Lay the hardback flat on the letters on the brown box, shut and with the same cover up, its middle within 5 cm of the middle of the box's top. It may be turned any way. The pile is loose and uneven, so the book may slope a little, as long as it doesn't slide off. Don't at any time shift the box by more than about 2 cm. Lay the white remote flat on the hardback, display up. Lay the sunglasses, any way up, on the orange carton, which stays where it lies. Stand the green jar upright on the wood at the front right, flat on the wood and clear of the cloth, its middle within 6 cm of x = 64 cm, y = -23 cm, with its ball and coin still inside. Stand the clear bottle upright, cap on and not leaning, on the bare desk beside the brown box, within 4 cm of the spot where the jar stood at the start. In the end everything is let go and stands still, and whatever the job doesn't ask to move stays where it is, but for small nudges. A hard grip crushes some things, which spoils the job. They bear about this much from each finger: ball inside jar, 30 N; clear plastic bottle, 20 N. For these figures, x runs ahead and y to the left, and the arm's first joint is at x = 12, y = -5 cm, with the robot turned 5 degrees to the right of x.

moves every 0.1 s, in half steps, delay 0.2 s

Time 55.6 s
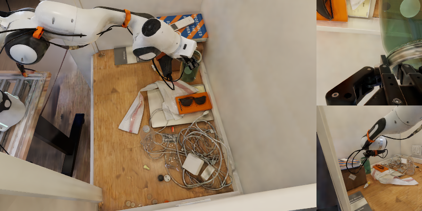C564 R546693399560578516474500597013e394623374

R496486494
R496496498
hold
R503504504
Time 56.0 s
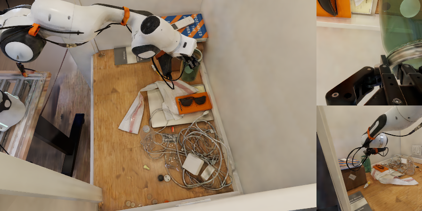C564 R545690398560578516475500597013e393620374

R504504506
R505500507
R505500507
R504500505
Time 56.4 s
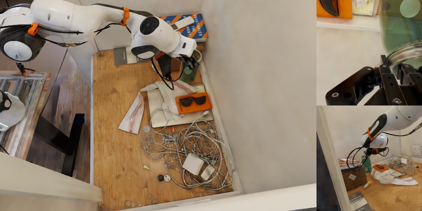C564 R545691398560578516474501597013e393620374

R505500503
R504502500
R504502500
R497484485500504500490
R491466470501510498490
R468446441502518501490
R440428415501528503490
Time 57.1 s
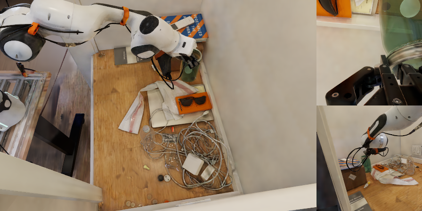C564 R546689398562577515475501597013e392618374

R405430397502532505490
R375436389504534506490
R349454386505532507490
R333468387505530507490
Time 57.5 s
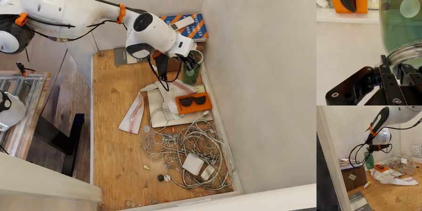C564 R541680385565576507486503599013e387607374

R322480391505526507490
R318486395505522507490
R316490399508520506490
R319490402508516506490
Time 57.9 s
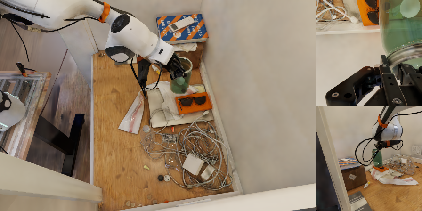C564 R520676366564576498500503600013e373589371

R322490404507514504490
R325490408505510503490
R328496409505508503490
R331500413504508502490
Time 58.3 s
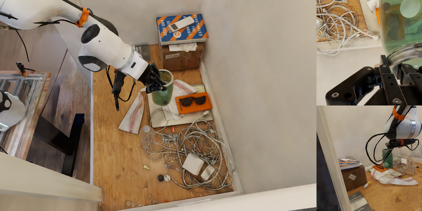C564 R498676350563577493508502600013e360577365

R338510412504510500490
R344516413504510500490
R355528410504514500490
R366534402504518500490
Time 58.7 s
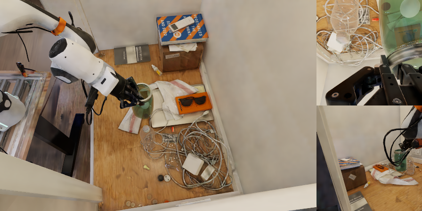C564 R476681335562578489515502599013e349570357

R383536395504522497490
R397540391505526496490
R416538396507524495490
R432538404506520496490
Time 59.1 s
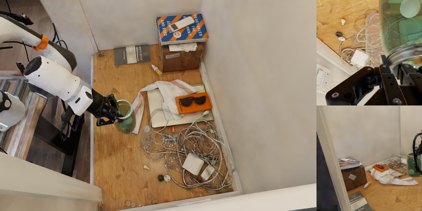C564 R460688321560578483523503597013e345568350

R457536426506514496490
R476540442505510496490
R492544467505508496490
R503550481504506497490
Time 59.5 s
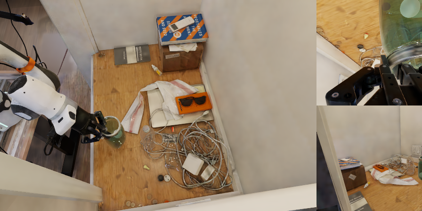C564 R450694308559578481529502596013e346569345

R508544488504506497490
R512534490501506498490
R514518485501506498490
R515506483502506496490
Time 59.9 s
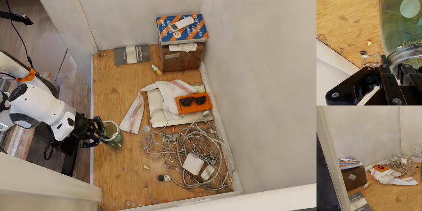C564 R448701308559578481530501596013e351571344

R516500481501506498490
R514500482
R514500482
R513500484
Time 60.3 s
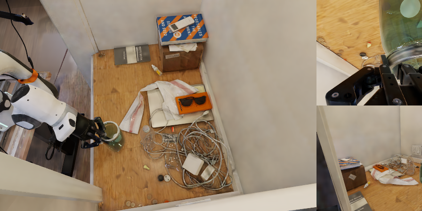C564 R449701308559578481530501595013e353572345

R511500483
R508500488
R504500493
hold
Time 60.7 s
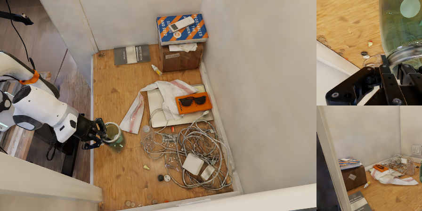C564 R450701306560578480532501595013e354572345

hold
hold
hold
R497500501500500500526
R497500501500500500526
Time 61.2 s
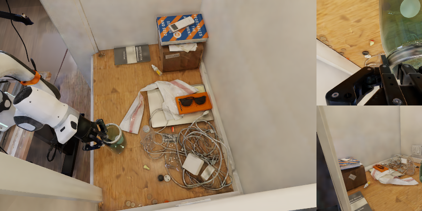C564 R451701306560578479532500595013e355573344

R497500501500500500526
R494502504502500501516
R492506503502500501506
R491506504
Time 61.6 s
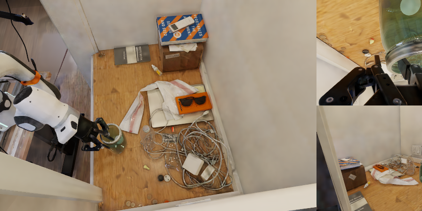C564 R451701306560577479532500595040e355573344

R491506504
R491506504
R494504504
R496502503
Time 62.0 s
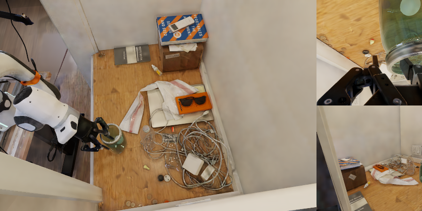C564 R451701306560578480532500595039e355573344

hold
hold
R500488500
R500478500
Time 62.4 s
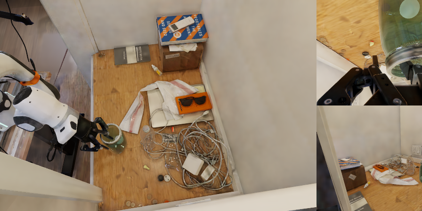C564 R450702306560578480532500595039e354573344

R508456502
R513438505499498502500
R540428514496494507507
R570422522494490508506
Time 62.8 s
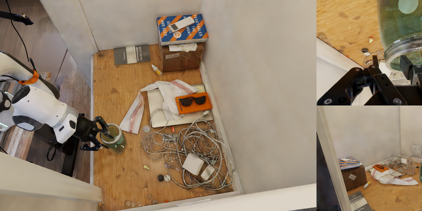C564 R452698306561577480532499595039e351571344

R610432536494486512511
R639446545494484515506
R648460545498484517509
R652470540501486516500
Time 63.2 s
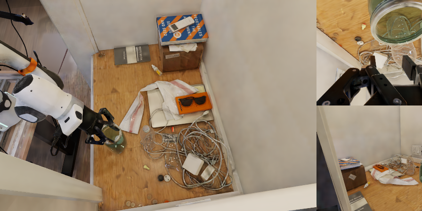C564 R466685313559579483525501597052e347569345

R629490526503490515500
R610508518505492512500
R578530511506496510500
R554542505505496507500
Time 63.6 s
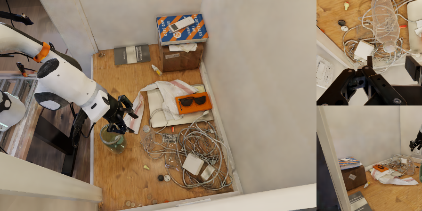C564 R481679318556582487521501598055e350571345

R535540502504498506500
R524532501502498505500
R519522503
R516516504
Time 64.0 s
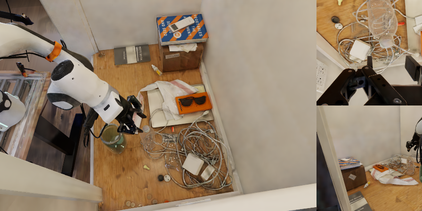C564 R485682318555583488520500598055e355573344

R516516504
R515516506
R513516505
R511512505
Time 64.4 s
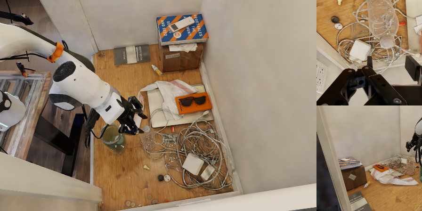C564 R486683318554583489520500598055e357574344

R506506505
R503502504
hold
R496496498
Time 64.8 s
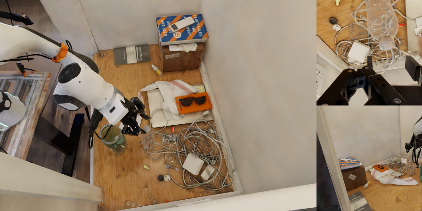C564 R488685319553584489519500598055e358575344

R495496497
R495498497
R495498497
R495498497
R496498500
R496498500
R496498503
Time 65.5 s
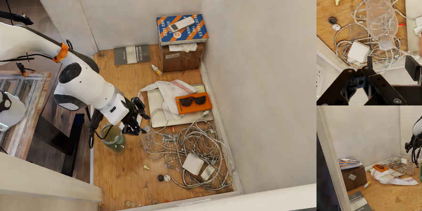C564 R488685318553584489520500598055e359575344

R496498503
R499508502
R501518498
R505532498
R508546497
R511548497
R516544495
